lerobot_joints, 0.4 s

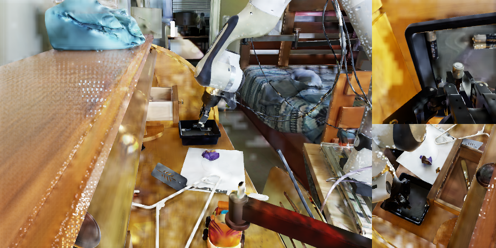R joints -17 34 -4 -121 50 173 -77, 581 -265 55, 36 -7 -93, -16 98 -13, 13. Camera 375 808 512, 22 -89 -39, -97 -24 0
{"j1.pos": -16.7, "j2.pos": 33.5, "j3.pos": -3.5, "j4.pos": -120.5, "j5.pos": 49.5, "j6.pos": 173.4, "j7.pos": -77.2, "grip.pos": 16}

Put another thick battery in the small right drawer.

{"j1.pos": -15.6, "j2.pos": 29.6, "j3.pos": -5.1, "j4.pos": -123.9, "j5.pos": 47.2, "j6.pos": 172.5, "j7.pos": -74.9, "grip.pos": 0}
